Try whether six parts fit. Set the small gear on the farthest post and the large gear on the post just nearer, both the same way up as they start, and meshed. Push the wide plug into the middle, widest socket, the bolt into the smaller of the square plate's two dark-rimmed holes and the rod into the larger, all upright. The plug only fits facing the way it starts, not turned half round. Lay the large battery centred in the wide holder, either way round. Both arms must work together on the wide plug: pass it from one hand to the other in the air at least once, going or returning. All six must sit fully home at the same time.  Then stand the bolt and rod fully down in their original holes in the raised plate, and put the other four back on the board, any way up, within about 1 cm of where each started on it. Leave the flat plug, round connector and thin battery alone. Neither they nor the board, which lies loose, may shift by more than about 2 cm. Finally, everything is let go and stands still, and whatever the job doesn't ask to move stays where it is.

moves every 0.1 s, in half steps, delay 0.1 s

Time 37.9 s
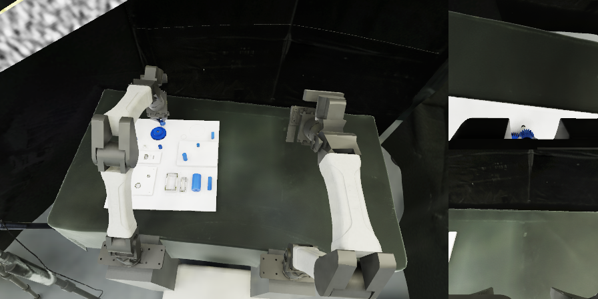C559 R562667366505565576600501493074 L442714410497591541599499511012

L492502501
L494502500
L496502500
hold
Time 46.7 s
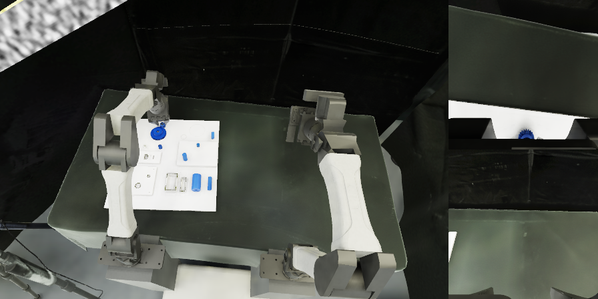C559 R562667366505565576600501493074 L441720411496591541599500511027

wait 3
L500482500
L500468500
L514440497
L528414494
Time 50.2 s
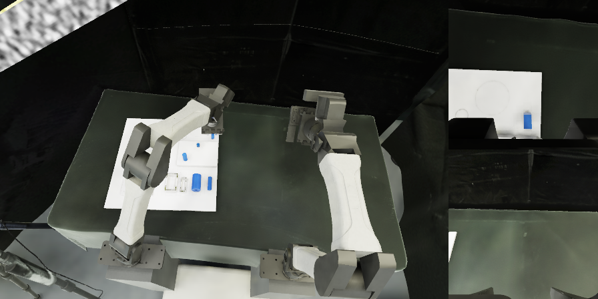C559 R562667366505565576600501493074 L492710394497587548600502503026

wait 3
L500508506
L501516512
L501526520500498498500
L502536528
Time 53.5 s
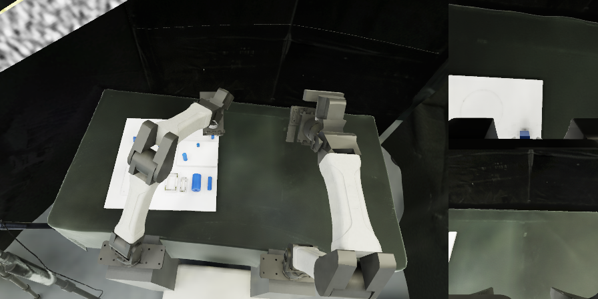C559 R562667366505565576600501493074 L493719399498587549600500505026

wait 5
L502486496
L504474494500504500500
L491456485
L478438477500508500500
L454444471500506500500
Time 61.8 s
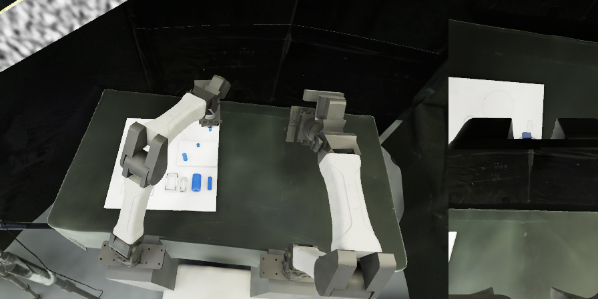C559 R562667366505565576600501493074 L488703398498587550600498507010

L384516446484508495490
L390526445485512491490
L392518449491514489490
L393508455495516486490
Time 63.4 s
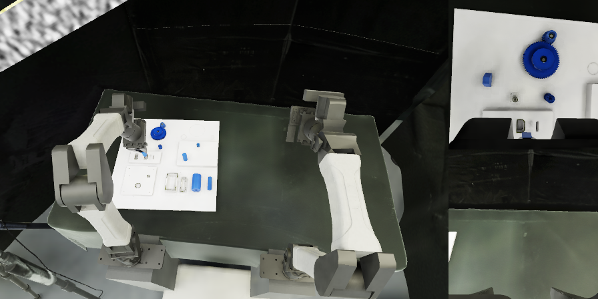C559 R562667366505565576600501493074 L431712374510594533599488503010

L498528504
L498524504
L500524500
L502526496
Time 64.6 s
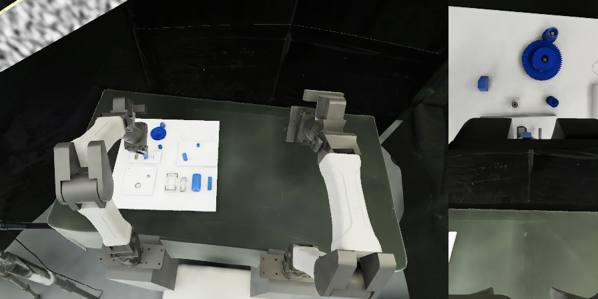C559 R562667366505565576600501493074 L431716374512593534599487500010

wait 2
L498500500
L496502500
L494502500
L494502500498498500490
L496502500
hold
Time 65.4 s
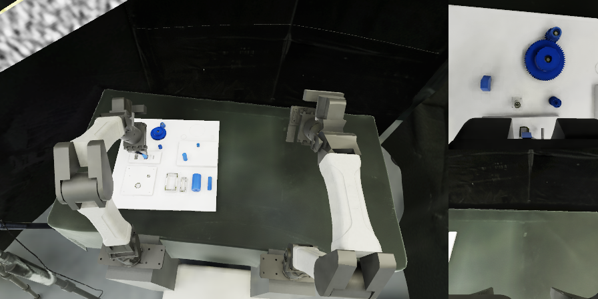C559 R562667366505565576600501493074 L430716374512593534599487501010

hold
L500496502
L500496502
L500496502
L500496502
L500496502
L498496502
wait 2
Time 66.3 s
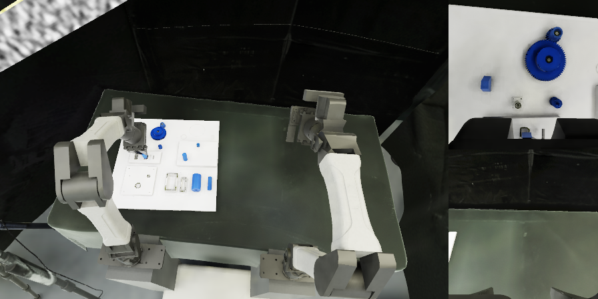C559 R562667366505565576600501493074 L430716375512593534599487501010

hold
hold
L500502498
L500506498
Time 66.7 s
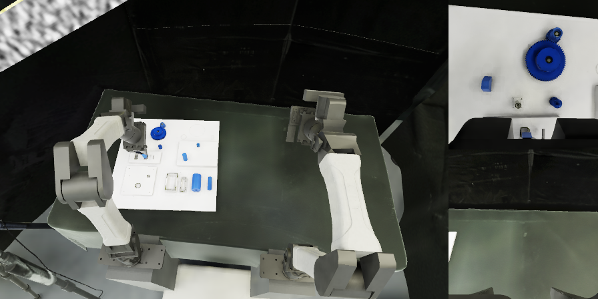C559 R562667366505565576600501493074 L430716374512593533599487501010

L500508498
L500510498
L500512498
L498514498
L498514498
L498514498
L500514500
L500516500
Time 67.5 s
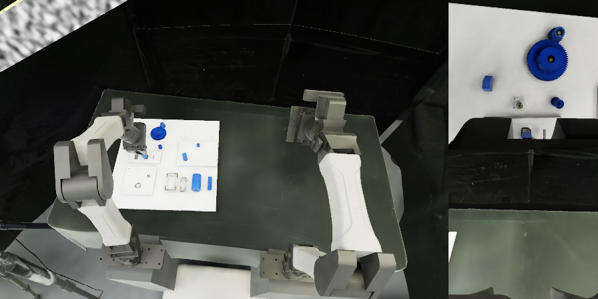C559 R562667366505565576600501493074 L429717374512594533599487502010

L500516498
L500514498
L500512496
L500512496
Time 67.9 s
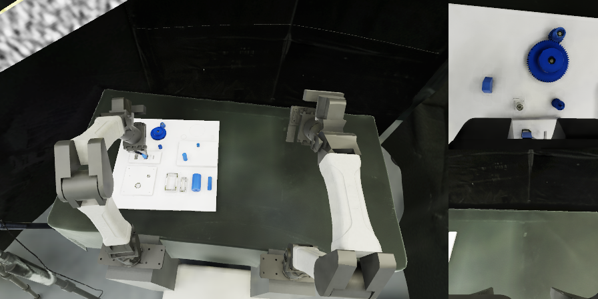C559 R562667366505565576600501493074 L429717375512594533599487502010

L500512496
L500510496
L500506498
L500506496
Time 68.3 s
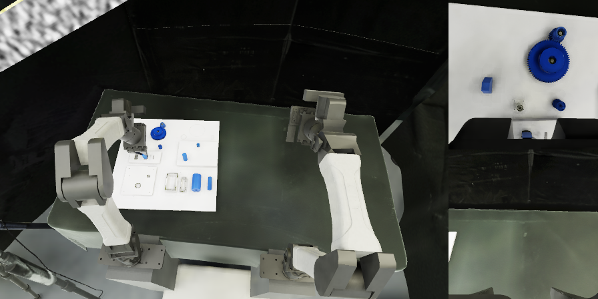C559 R562667366505565576600501493074 L429718375512593534599487501010

L500502496
L500502496
L500500496
L500500496
L500502496
L500502496
L500502496
L500500496
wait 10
L500500496500500502490
L502500496502500504490
L502500496504500504490
L500500496509500507490
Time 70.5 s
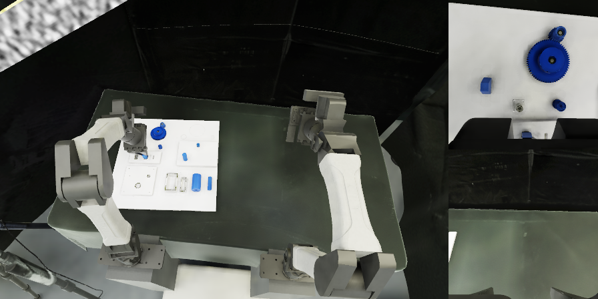C559 R562667366505565576600501493074 L429719375512593535599487501010

L498498496509500509490
L498496496511500511490
L498496496511498513490
L498496496511498513490
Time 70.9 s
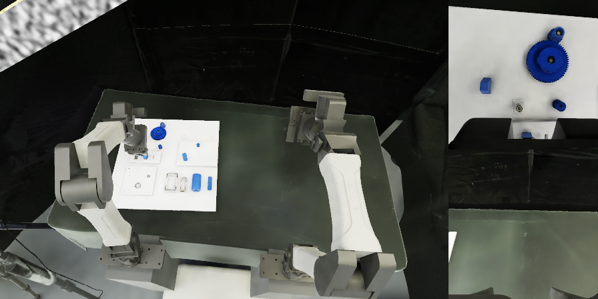C559 R562667366505565576600501493074 L430719375510592539599489500010

L498496496511498513490
L498494496509498511490
L498494496509498511490
L498494496509498509490
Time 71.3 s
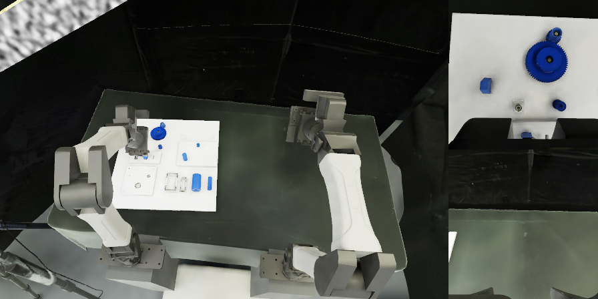C559 R562667366505565576600501493074 L430719375506590543600494499010

L498494496509496509490
L498494496509496507490
L498494498507496508490
L498494498504496506490
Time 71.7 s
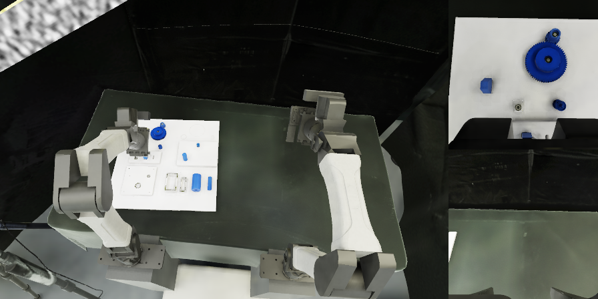C559 R562667366505565576600501493074 L430720374504589546600497498010

L500494498504496506490
L498498498504496506490
L498500498504496504490
hold
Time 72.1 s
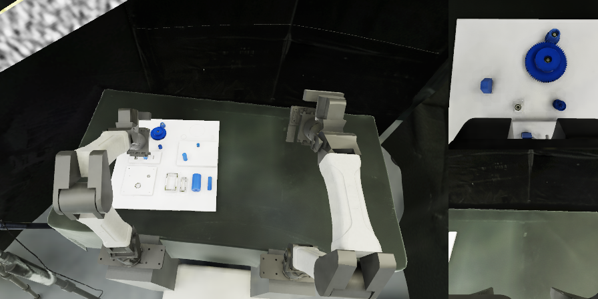C559 R562667366505565576600501493074 L430720374502588547600498498010

hold
hold
hold
hold
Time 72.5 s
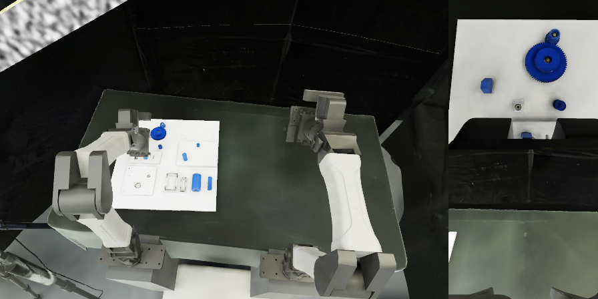C559 R562667366505565576600501493074 L430720374502588548600498499010

hold
hold
hold
hold
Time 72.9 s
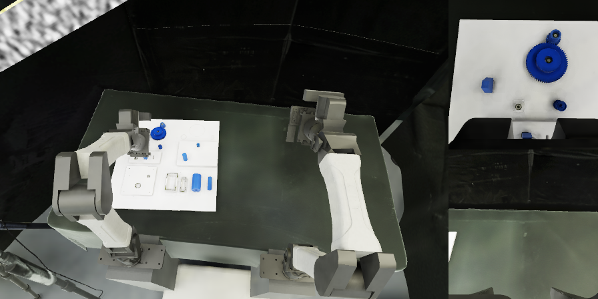C559 R562667366505565576600501493074 L430720374501587549600499500010

hold
L500500498500500502515
L500500498500500502515
L498500498500500500515
L504496504
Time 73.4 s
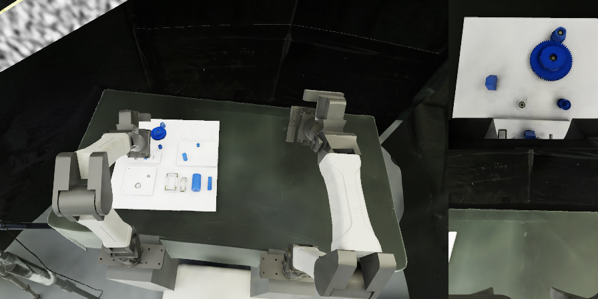C559 R562667366505565576600501493074 L429720374498588548600501501026

L506496504
L508496503
R486506503500496500500 L508482503
R474512504500494500500 L506466504
R445526510498486498493 L506430504500504496500
R419538516498480498493 L503394514504504496500
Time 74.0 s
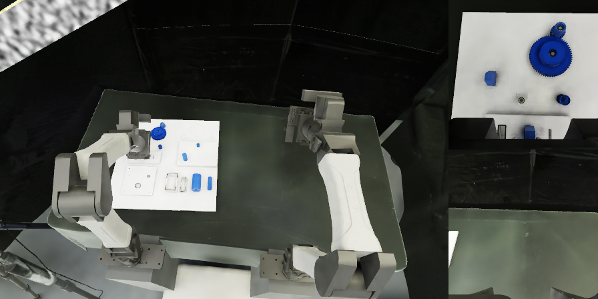C559 R560667366503565576600500495072 L429720371499589545600501501026

R397550521496476498491 L485360521516498497506
R390558528496476498500 L469346514524490500506
R386560532496476498490 L441360490526478502516
R386558534498476498500 L424376475528468504512
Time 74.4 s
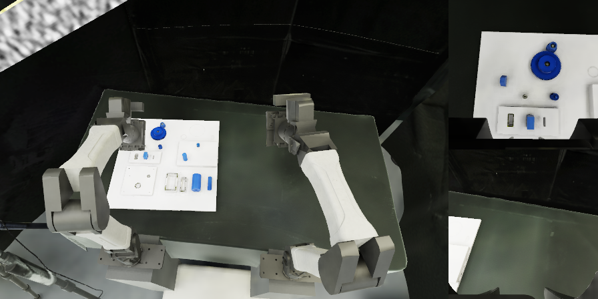C559 R542674367491568573599499512058 L427701371498587549600500504034

R384554534500476500490 L412386470530462506518
R384554534502476500500 L406384472533460508510
R382554534500474500490 L408388478533460508517
R380552534500474500500 L413388484533462508509
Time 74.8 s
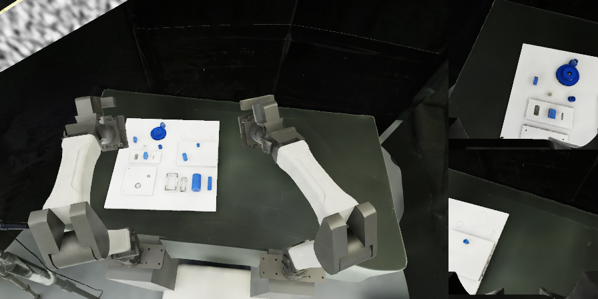C559 R523684371480570568596499529046 L413686363486581557597501523058

R378546536502474500490 L425398491531468508512
R374532541506472504500 L437410494529474508500
R373526543508470505490 L454428499524480506506
R375526543506470506500 L466440504520486507500
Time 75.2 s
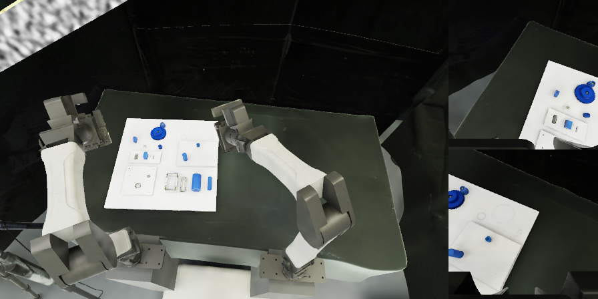C559 R504696373472574561590498543034 L402675359474574562592500539071

R382534538504470504492 L479452511516492505500
R390542534504472504500 L483456515516494505500
R420548528504480504500 L485458517514496505500
R444550526504488502500 L487460519514496505500
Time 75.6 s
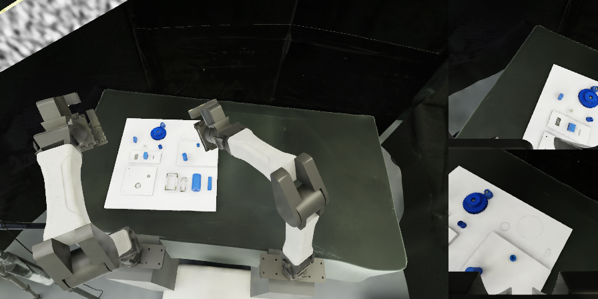C559 R488703378463574557584499555026 L400673358472573562591499542072

R467538522506492502500 L487460519515498507500
R476524524506496504500 L487460519515498507500
R479506519508496505500 L489466517514498505500
R483500513506496504500 L491474515512498505500
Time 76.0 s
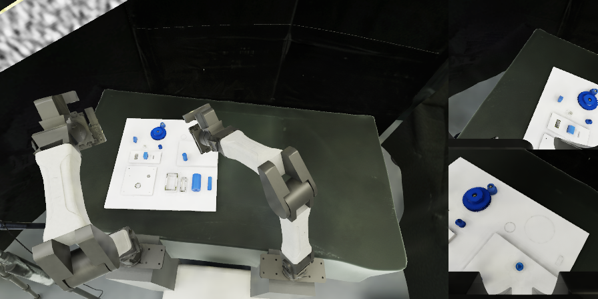C559 R484710380462574556582499557026 L400671358471572563591499543072

R487502509504496502500 L493484511508498503500
R488506505 L497490508
R488506505 L496496506
R488506505
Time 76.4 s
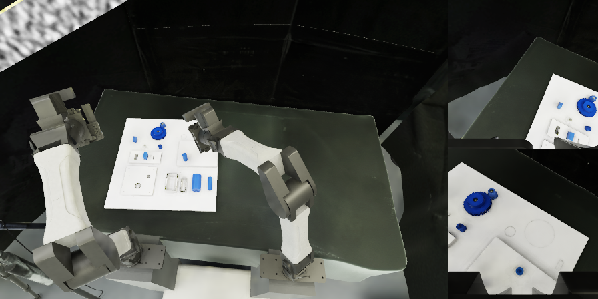C559 R483710381461573557582499557026 L399668360469568566590499543072

R490504503
R492500503
R492494505 L500504500
R494492504 L502504498
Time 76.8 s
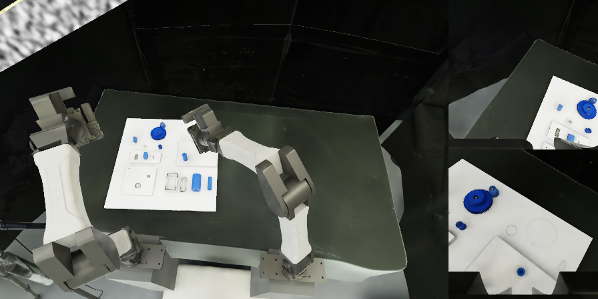C559 R483711381461573556581499558026 L399668360469568567590499543072

R496494504 L502504500
R500500500 L502504500
R502504498 L502504500
R502504498 L500504498
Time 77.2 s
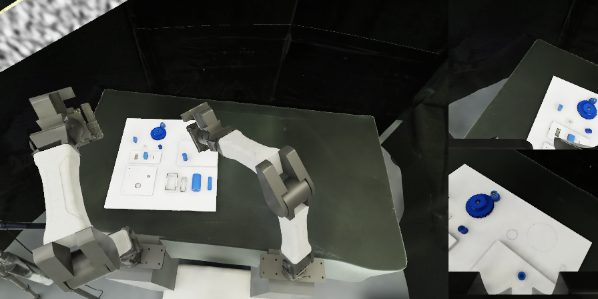C559 R482710382460572557581499559026 L399668360469568566590499544072

R502504498
R502504498 L502504500
R502504498 L502504500
R502502498 L502504500
R502502498
R502502498
hold
R502502498
R502502498
R502502498
hold
R498508502
R495512508
R489520515
R484520523502500502500
R482514525
R480506525506498506500
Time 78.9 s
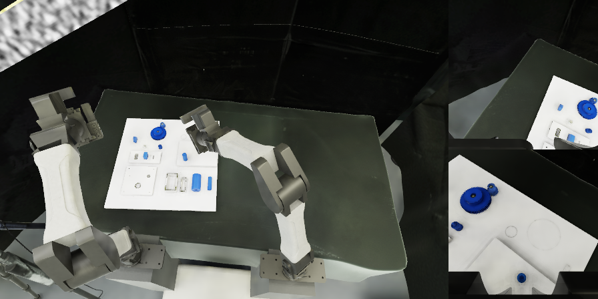C559 R481715383461574555581499559026 L399668360469568566590499544072

R484502523506498506500
R485500519506500506500
R489496517506500506500
R491496515506500506500
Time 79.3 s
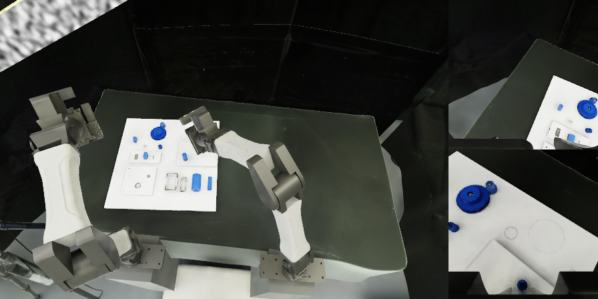C559 R480718384461574555581499559026 L399668360469568566590499544072

R491494513506500504500
R495494510504500504500
R497496508
R497496508
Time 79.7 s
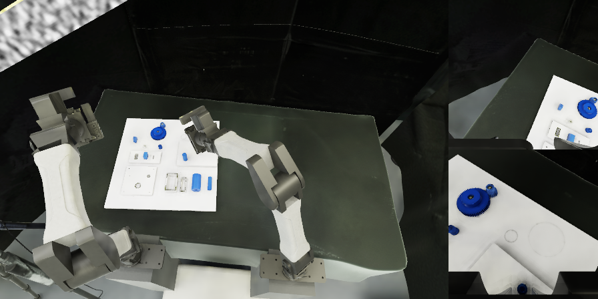C559 R479718385460573556581499559026 L399668360469568566590499544072

R497496508
R496496506
R498496506
R498496504
R500498504
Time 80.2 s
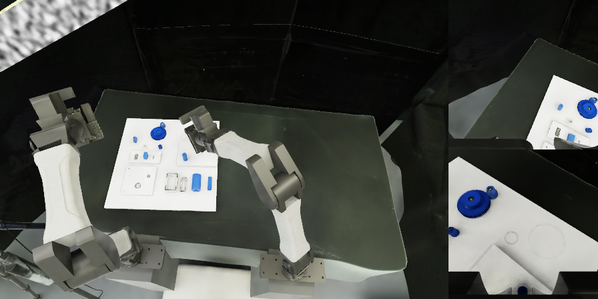C559 R479718385459572556581499559026 L399668360469568566590499544072

hold
hold
R500498502502500500474
R498498500502500500474
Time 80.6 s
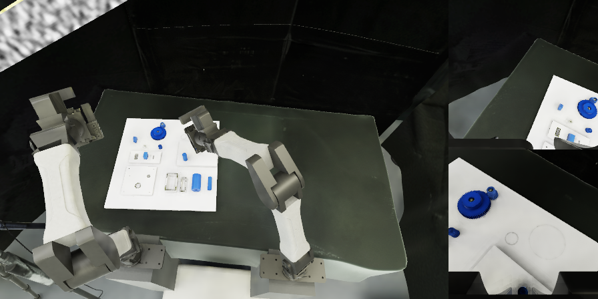C559 R479718385459572556581499559019 L399668360469568566590499544072

R500498500500500500487
R502498502500500500490
R502498502500500500490
R500498500500500500490
R500488500 L487500493500496500500
R500476500 L477500486500490500500
R500456500 L456500473500482500500
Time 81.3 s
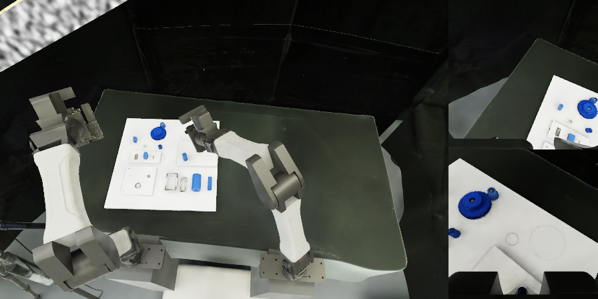C559 R478718385459572556580499559010 L398668360468568566590499544072

R500440500 L439500462500476500500
R489412491 L437500458500474500500
R477388480504500500490 L445500462500478500500
R445394454504488494490 L464500474500484500500
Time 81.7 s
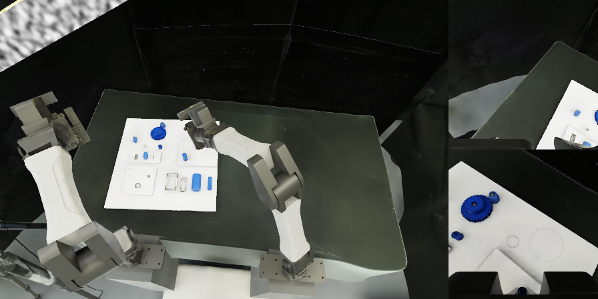C559 R478713386460573555580499560010 L388668354459568561583499556072

R417412425501476486490 L475500482500490500500
R407450406497472478490 L487500491
R415486400492472472490 L494500494
R436522410490478469490
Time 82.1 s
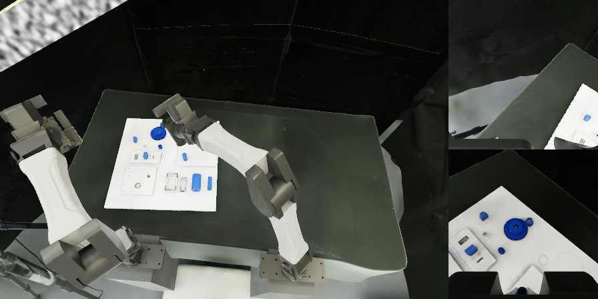C559 R460696378452570553571495570010 L384668351456568558579499561072

R453546421488482465490
R467546432488486465490
R470530440490488471490
R472516446494488474490
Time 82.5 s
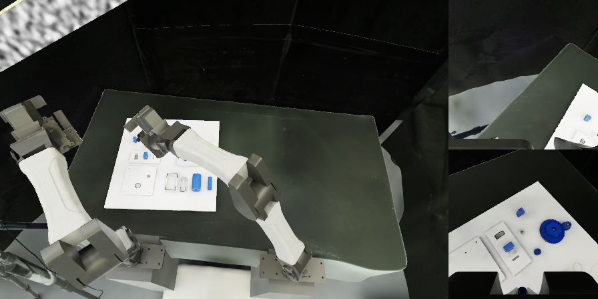C559 R446699366454577545561491579010 L384668351456568558579499561072

R472512448494488476490
R475522452496488476490
R479534451494488474490
R493558458494492476490
